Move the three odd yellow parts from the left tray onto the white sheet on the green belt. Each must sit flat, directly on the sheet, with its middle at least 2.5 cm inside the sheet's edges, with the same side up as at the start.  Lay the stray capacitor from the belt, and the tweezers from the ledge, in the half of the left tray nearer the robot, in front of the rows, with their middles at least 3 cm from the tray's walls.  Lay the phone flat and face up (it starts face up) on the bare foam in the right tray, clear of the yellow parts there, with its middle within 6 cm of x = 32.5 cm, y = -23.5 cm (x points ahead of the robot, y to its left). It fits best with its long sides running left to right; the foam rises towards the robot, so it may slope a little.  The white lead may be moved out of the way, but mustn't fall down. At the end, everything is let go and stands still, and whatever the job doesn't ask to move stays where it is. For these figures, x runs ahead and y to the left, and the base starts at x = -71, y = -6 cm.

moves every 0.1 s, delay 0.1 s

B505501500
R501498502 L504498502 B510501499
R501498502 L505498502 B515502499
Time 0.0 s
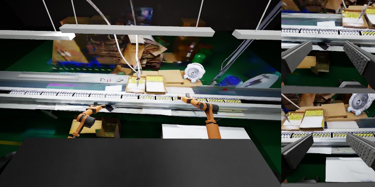C551 R604690395501567574600499499074e607645258 L405702377500569573600500500072e399648240 E500552

R500498501 L503499501 B519503499
R500498501 L502499501 B520503499
B521504499
B521504499
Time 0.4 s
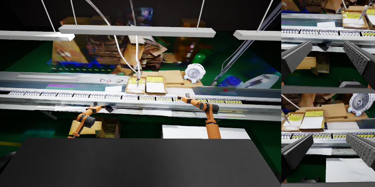C551 R608688391502567574600499498074e609643253 L409700375501569573600500498072e401646237 E500552

B521504499
B521504499
B520504499
B520504498
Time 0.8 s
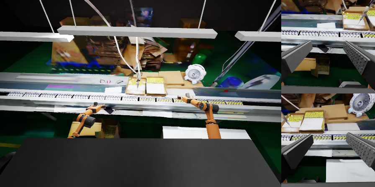C552 R602689394502567574600500498074e603645255 L403702379501569573600500498072e395648241 E500552

B520504499
B520504499
B521504498
B521503498
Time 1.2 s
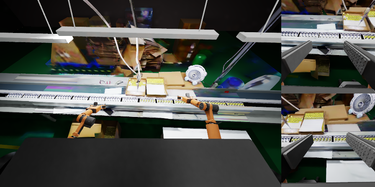C552 R601689391502567574600500497074e602645253 L402702376502569573600500498072e394647239 E500552

B521503498
B521503499
B521504499
B520504499
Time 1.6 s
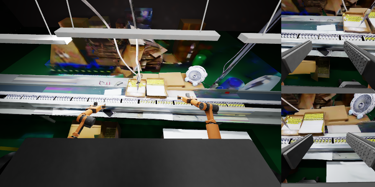C552 R603693391502567574600500498074e604649253 L404705376501569573600500498072e396651238 E500552

B520504498
B520504498
B520504498
B521504498
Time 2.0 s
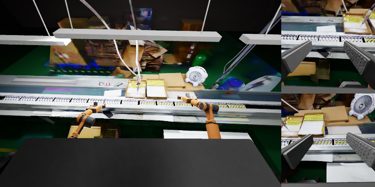C552 R603693393501567574600500499074e606649255 L404706375500569573600500500072e399652237 E500552

B521504499
B521504499
B521504499
B520504499
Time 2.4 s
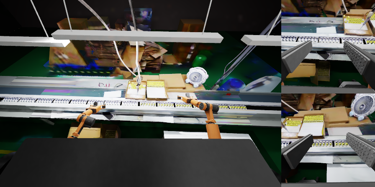C552 R604693391502567574600500498074e605648253 L405705376501569573600500498072e397651238 E500552

B520504498
B520504498
B521504498
B521503499
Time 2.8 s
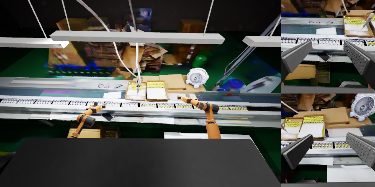C552 R601693393502567574600500498074e604648255 L403705377501569573600500499072e396651239 E500552

B521503499
B521503499
B520504498
B520504498
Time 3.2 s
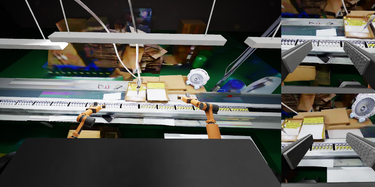C552 R603693392502567574600500498074e604648254 L404705377501569573600500498072e396651239 E500552

B520504499
B521504499
B521504499
B521504498
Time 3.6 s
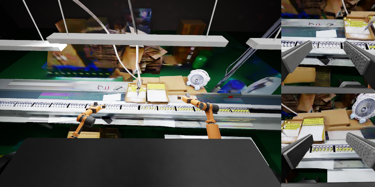C552 R605694391502567574600500497074e605649253 L406706377502569573600500498072e397652239 E500552

B521504498
B521504498
B520504499
B520504499
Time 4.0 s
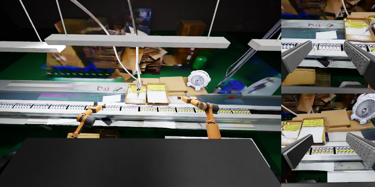C552 R603692393502567574600500498074e605647255 L404704377501569573600500499072e397650239 E500552

B520504499
B520504498
B521504498
B521504498
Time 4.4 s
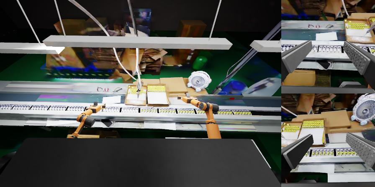C552 R601691395502567574600500498074e602646256 L402703379501569573600500498072e394649241 E500552

B521503499
B521503499
B520503499
B520504499
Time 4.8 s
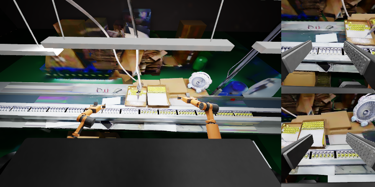C551 R601691400501567574600500498074e603646262 L402703383501569573600500499072e395649245 E500552

B520504498
B521504498
B521504498
B521504499
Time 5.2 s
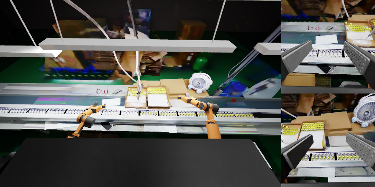C552 R602692392502567574600500498074e604647254 L404704377501569573600500498072e395650239 E500552

B521504499
B520504499
B520504498
B520504498
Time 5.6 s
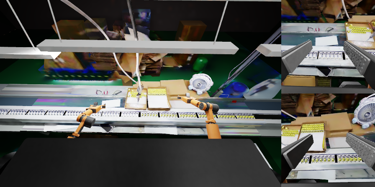C553 R605694389502567574600500497074e606649250 L407706374501569573600500498072e398652236 E500552

B520504498
B521504499
B521504499
B521504499
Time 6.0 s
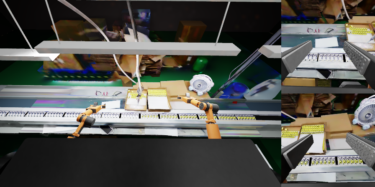C552 R603688387502567574600500497074e603644249 L404700373502569573600500498072e395646235 E500552

B521504498
B520504498
B520504499
B520503499
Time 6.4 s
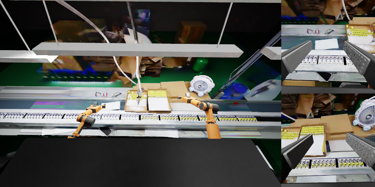C553 R600691390501567574600500499074e603647252 L401703373501569573600500499072e395649235 E500552

B521503499
B516503499
B511502499
B506502499
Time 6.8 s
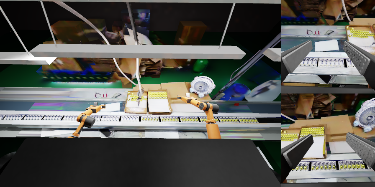C552 R602692393501567574600500499074e605648254 L404705375501569573600500499072e397650237 E500552

hold
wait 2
R504506497499500499500e501500499
R513524489495498497500e503500497
R524545478490496494500e506500496
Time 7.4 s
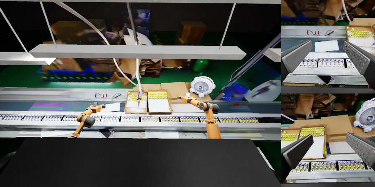C552 R604696391502569572600497501074e606648253 L404705374501569573600500499072e397650236 E500552

R535563465485494492500e509499494
R541575452482492491500e512499493
R544580440480491492500e513499491
R544580430479490494500e514498491
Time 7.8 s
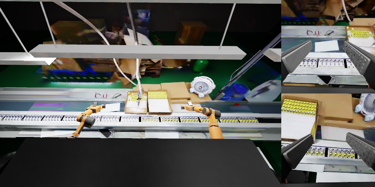C552 R621726371504585553598486515074e610647251 L404705374501569573600500499072e397650236 E500552

R540575425479490496500e514498491
R534566423480490498500e513498491
R527555426483490499500e512498491
R519542437487492500500e510498491
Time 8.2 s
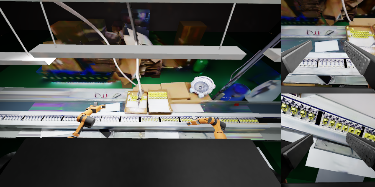C552 R635755340502596527593488535074e615647247 L404705374501569573600500499072e397650236 E500552

R514531449490494501500e508498494
R508517470494496501500e505499497
R503506489e502500500
R501501498
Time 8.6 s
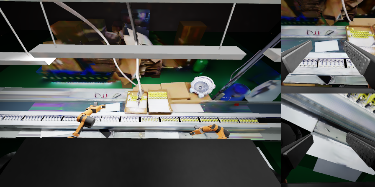C552 R639763325499599517590493542074e618646245 L404705374501569573600500499072e397650236 E500552

hold
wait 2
L502505499499500500500e500500501
L509519496496500499500e501500504
L517537491493499497500e503500507
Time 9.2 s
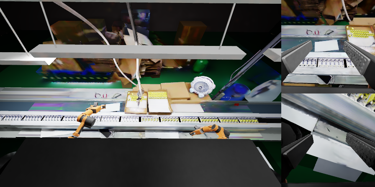C552 R639763325499598517590493542074e618646245 L406708373501571571600499499072e398651237 E500552

L523551486490499497500e504500510
L528562479487499497500e505500514
L530568472485499498500e506500517
L528572465484498499500e507500518
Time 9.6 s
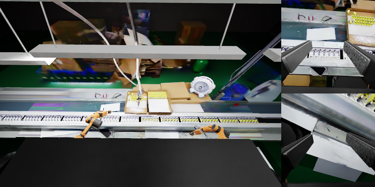C552 R639763325499598517590493542074e618646245 L417734364503582557600494503072e400651242 E500552

L524572459483498500500e507499519
L517568454483498502500e508499520
L510562452484497504500e508498519
L503555452486497505500e507498518
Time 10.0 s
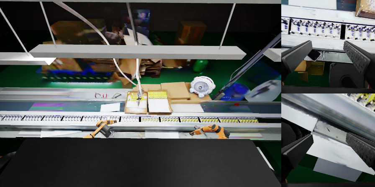C552 R639763325499598517590493542074e618646245 L424766342498595532600499509072e403650251 E500552

L496546455488498506500e506498516
L491537460490498507500e506498515
L489527468492498506500e506498513
L490518478494499504500e504498509
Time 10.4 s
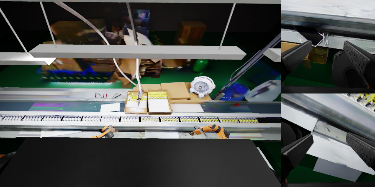C552 R639763325499598517590493542074e618646245 L421780327489598519599508512072e405649256 E500552

L494510487497499503500e502499506
L498503495e501500502
hold
hold
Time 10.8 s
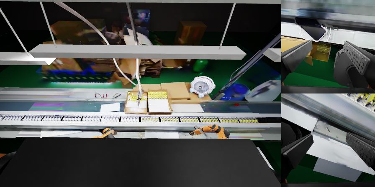C552 R639763325499598517590493542074e618646245 L420782324487598517599511512072e406649258 E500552

hold
hold
L497514505499501500463
L495528511499501500463
L496527516501500500472
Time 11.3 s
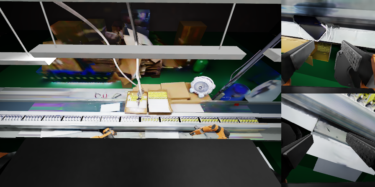C552 R639763325499598517590493542074e618647245 L418789324487598515599512512044e409648264 E500552

L499515513501501500491
R500502499 L498515509
L497515508
L499515508
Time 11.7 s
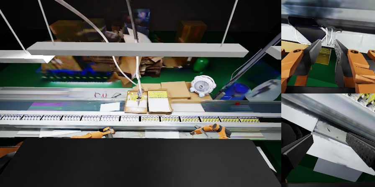C552 R635758328499598517591494541074e614645246 L413789334487598516599511511033e410642281 E500552

R500497500 L498513505
R500495500 L498511505
R500494499 L498509504
R499494500 L499507503
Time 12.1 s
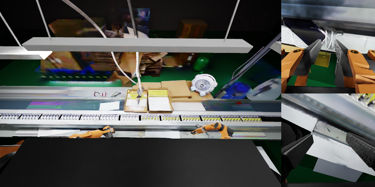C552 R639753323499598517591494542074e618645239 L416788328487598516599511512033e414640277 E500552

R499494500 L500504506
R500496500 L500505503
R500497500 L499506501
R500497500 L499506502
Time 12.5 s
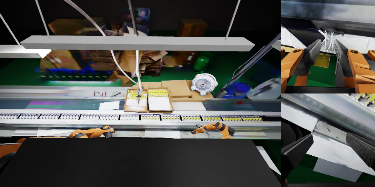C551 R637744328499598517591494542074e617638243 L415782335487598516599511511033e415632286 E500552

R500497500 L500504502
R500498500
R500497500
R500497500
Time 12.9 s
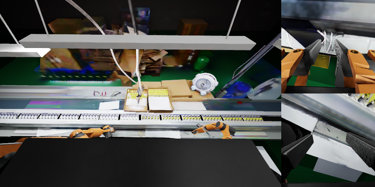C551 R637742328499598517591494542074e617638242 L415781336487598516599511510033e415631286 E500552

hold
hold
Le496502498
Le496502498
